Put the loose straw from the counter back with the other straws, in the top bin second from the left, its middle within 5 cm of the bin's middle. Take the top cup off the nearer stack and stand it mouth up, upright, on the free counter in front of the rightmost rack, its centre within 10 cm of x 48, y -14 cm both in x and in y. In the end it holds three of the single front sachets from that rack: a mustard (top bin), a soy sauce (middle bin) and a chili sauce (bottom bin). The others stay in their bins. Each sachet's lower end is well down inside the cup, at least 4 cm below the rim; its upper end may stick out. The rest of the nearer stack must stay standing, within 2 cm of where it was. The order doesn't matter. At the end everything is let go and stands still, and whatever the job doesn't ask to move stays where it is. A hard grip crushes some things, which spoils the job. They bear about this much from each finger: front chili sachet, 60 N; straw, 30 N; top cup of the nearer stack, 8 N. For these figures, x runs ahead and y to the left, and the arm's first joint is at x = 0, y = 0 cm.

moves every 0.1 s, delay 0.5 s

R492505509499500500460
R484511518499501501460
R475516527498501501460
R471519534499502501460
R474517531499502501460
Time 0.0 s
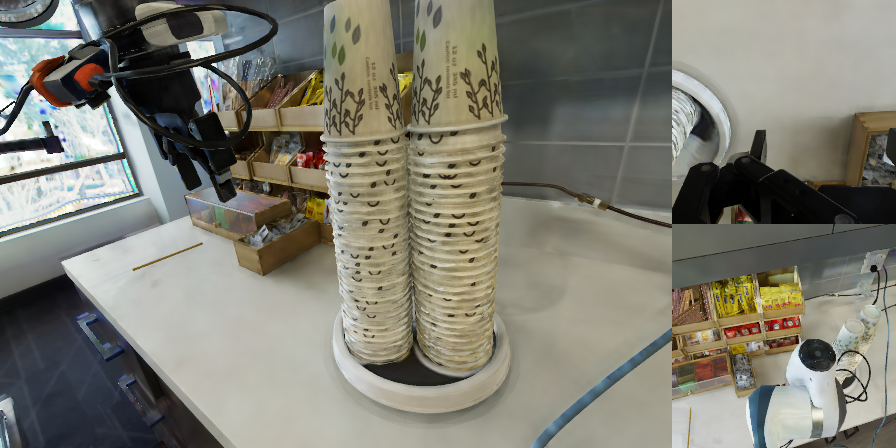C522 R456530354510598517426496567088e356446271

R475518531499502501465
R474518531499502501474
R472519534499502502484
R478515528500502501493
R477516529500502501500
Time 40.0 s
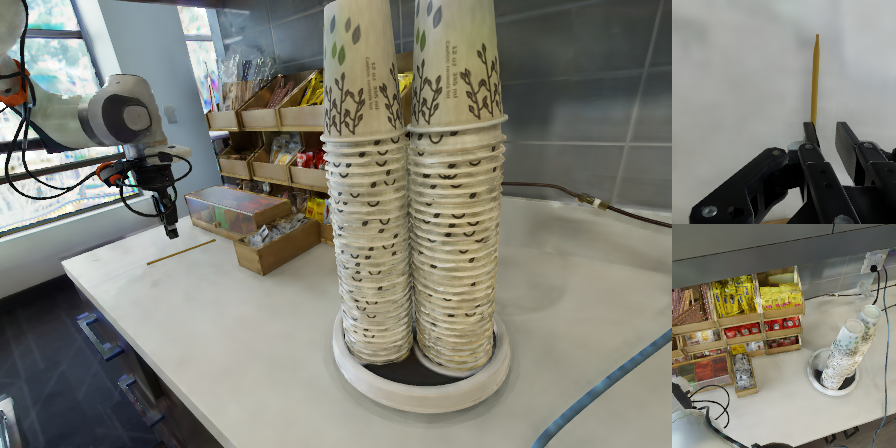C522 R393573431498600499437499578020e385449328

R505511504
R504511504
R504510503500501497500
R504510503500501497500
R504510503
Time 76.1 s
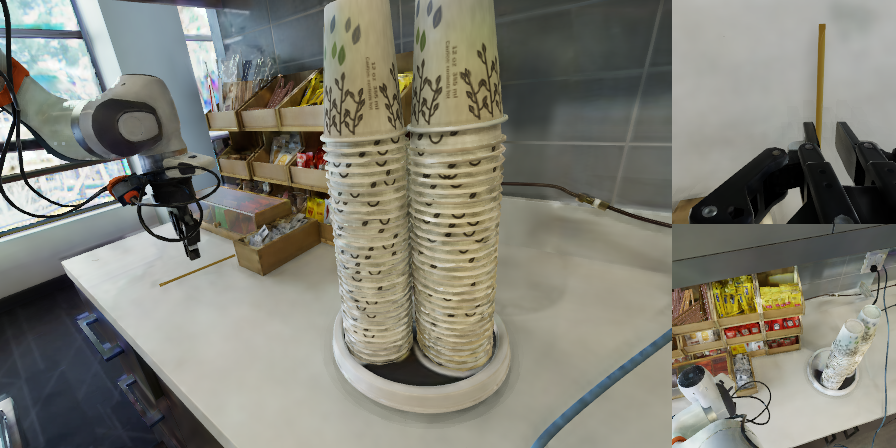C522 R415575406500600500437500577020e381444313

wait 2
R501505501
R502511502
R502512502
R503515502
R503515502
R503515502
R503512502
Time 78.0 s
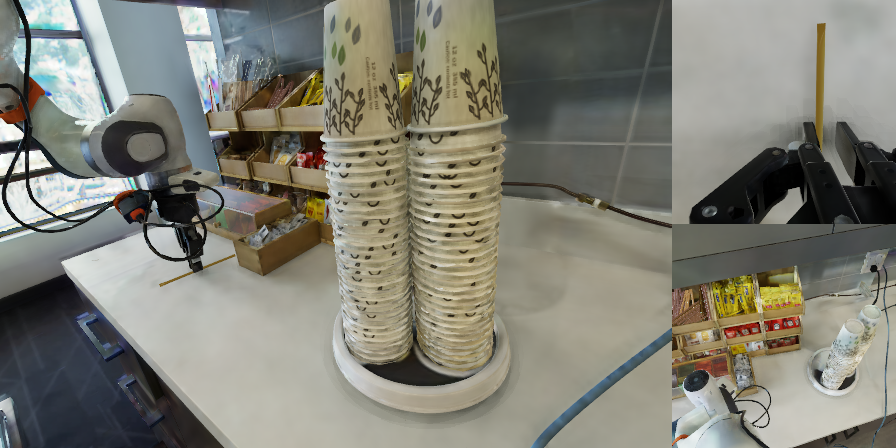C522 R414583407498600500438499578020e385446318

R504503499499499498487
R504503499
R504503500
R503503500
R502503500
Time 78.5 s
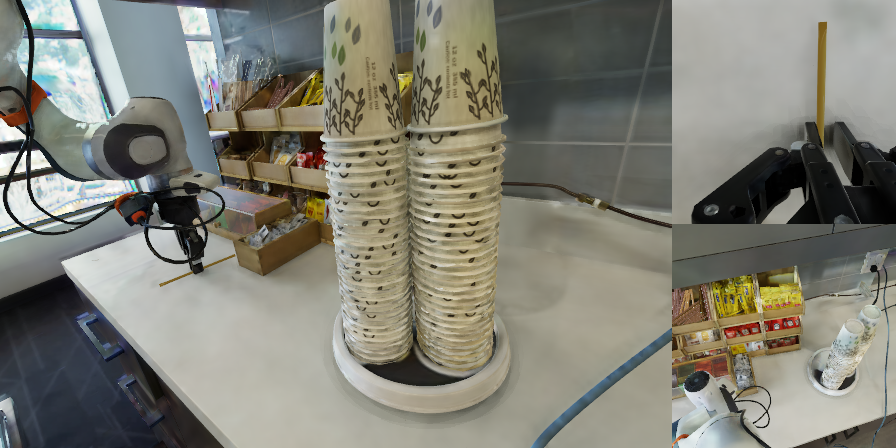C522 R414584407498600500438499578008e386446318

R501503500
R501503500
R501503500
R501503500
R500503500
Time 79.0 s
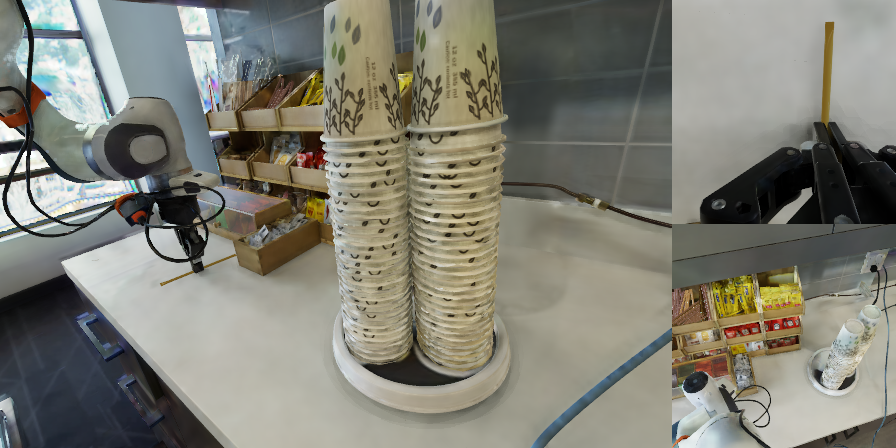C522 R415584407500600500437500578005e386446319

R500503500
R499502500
R499502500
R499502500
R499502500
R499502500
R499502500
R499502500
R499502500
R499502500
R499502500
R499502500
R499498500
R498493500
R489493500500496500495
R480492500501492499514
R470492500502488499500
R464491499502486498500
R465491497502487498491
R469491495502488498485
R475490494502490498488e483493483
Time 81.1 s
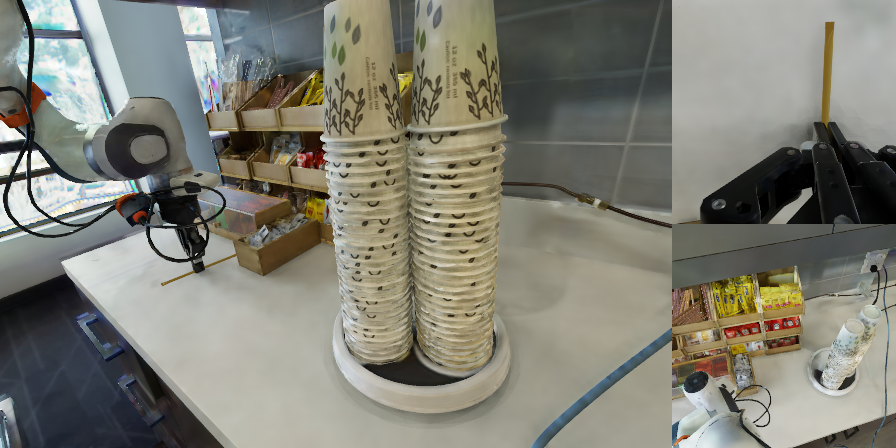C522 R414584407501600500436500577005e385446319

R476489493502490498500
R479489493502492499500
R483489494503493499500
R488489495503494499500
R488489496502495499495
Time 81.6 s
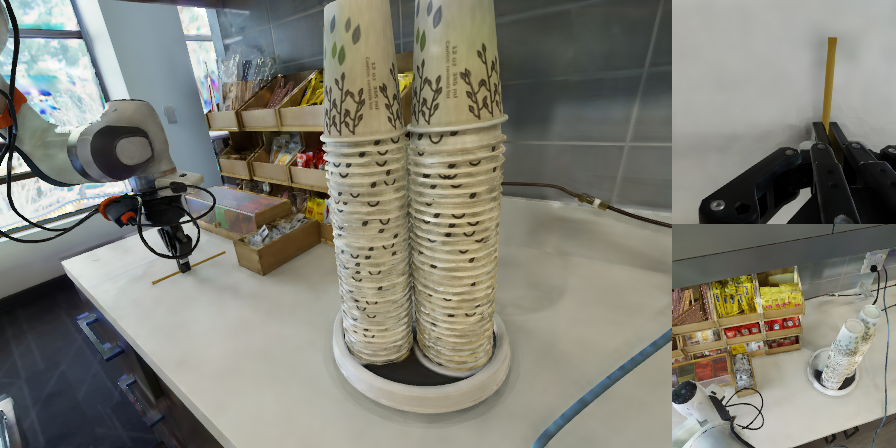C522 R406584408501600501428500569006e383445318

R487489496502495499514
R486489497502494499500
R489489497502495499496
R492489496502496499490
R495489496502497499489
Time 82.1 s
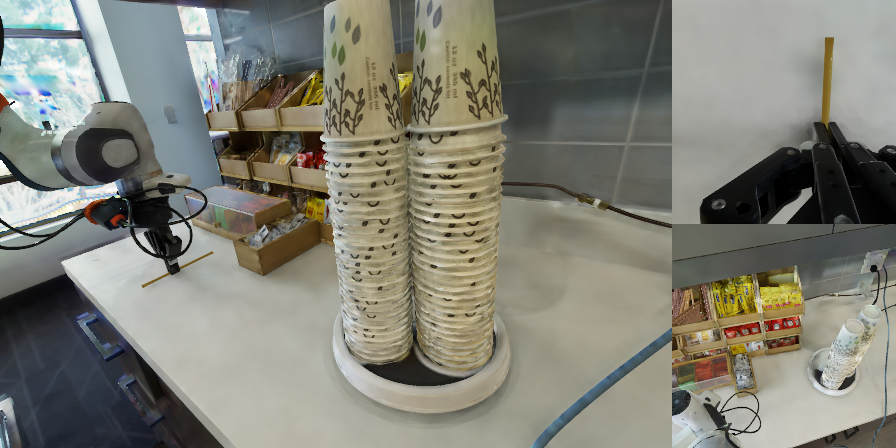C522 R400584408502600502423501563005e381445317

R495489496502498499500
R496489496502498499500
R496489496
R497489497
R498491498
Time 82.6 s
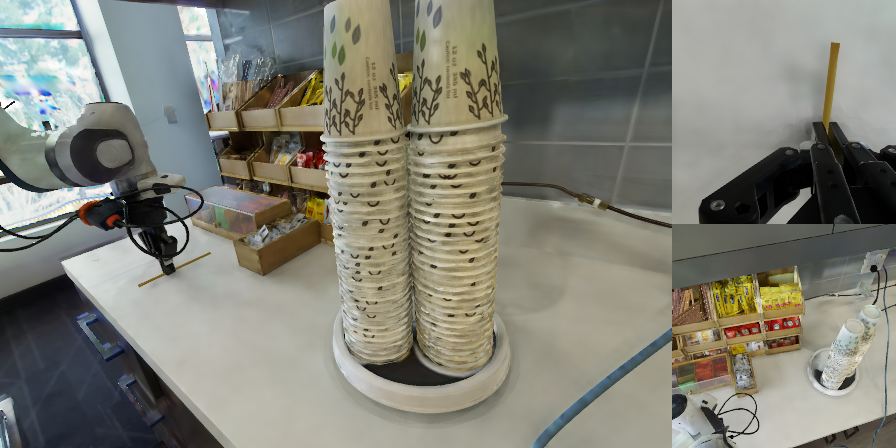C522 R398584408502600502421501561005e380445316

R499494498
R500498499
hold
R501502500
R501502501
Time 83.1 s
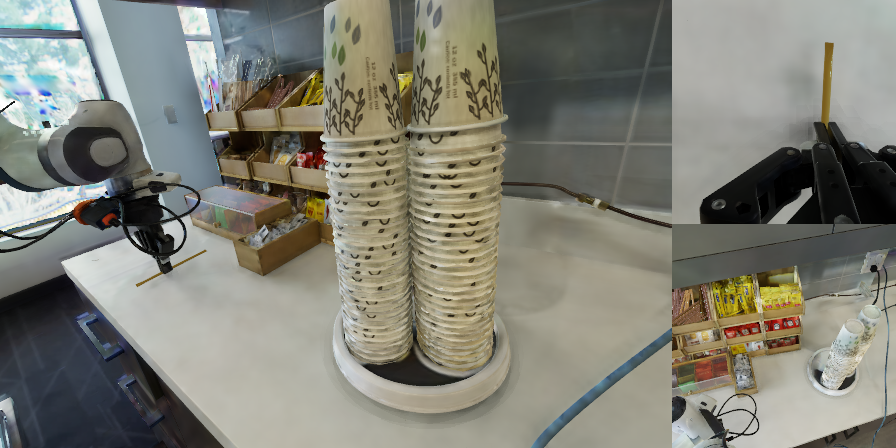C522 R397582407504600504420501559005e379444315

R501502501
R500502502
R499502502
R499502502
R500502502
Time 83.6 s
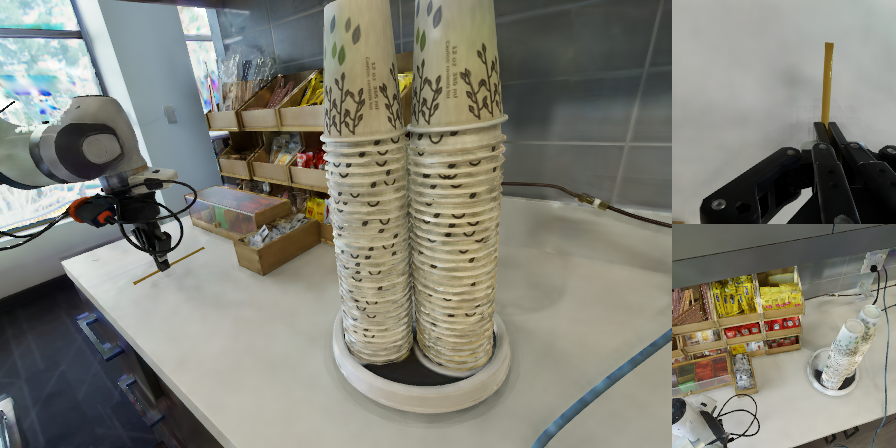C522 R397581406504600505420500559005e377443313

R500502502
R500501502
R500500503
R501499503
R501499502
hold
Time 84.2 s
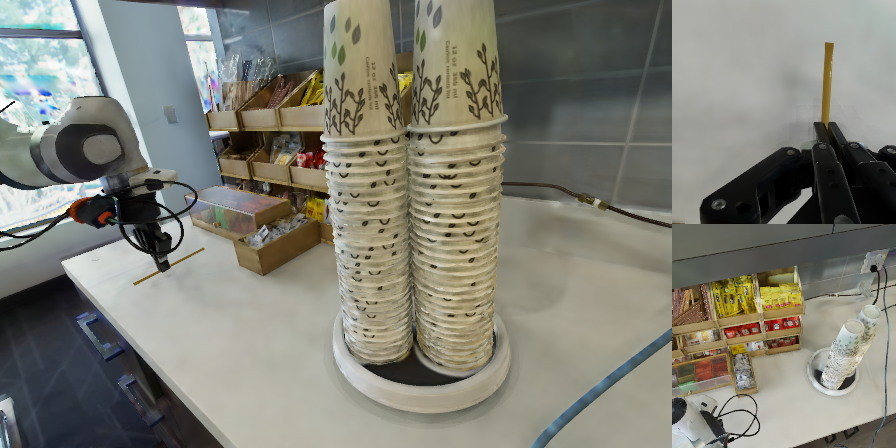C522 R397581406503600504420500559005e378443313

hold
hold
hold
R501500499499495500495
R503500498499491500514
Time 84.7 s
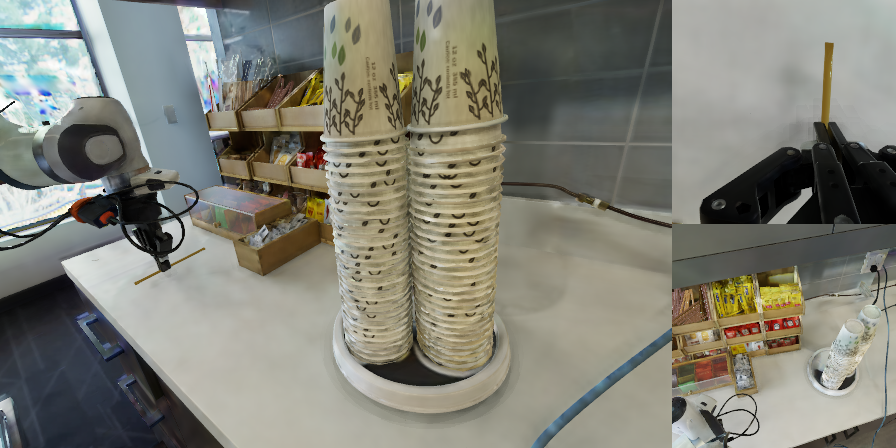C522 R397581407503600504420500559005e378444313

R505500498499484500500
R507500498498480500500
R508500498498477501491
R508500498498476501485
R509500498498476501488
R509500498498475501500
R509500498498475501500
